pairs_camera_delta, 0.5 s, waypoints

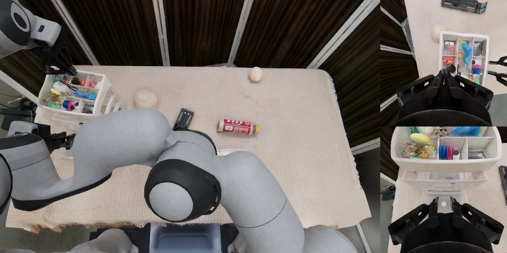R -446 36 741, 11 -22 97, 98 17 -8, 31. L -413 -193 708, 14 35 93, -17 93 -32, 1. Camera 843, 0 -37 -93

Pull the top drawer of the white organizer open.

R: position x=+2 y=-18 z=-4 rotation rx=+2.1 ry=-0.1 rz=-0.2 | L: position x=+2 y=+18 z=+24 rotation rx=-2.0 ry=+0.7 rz=+0.7 grip=-1
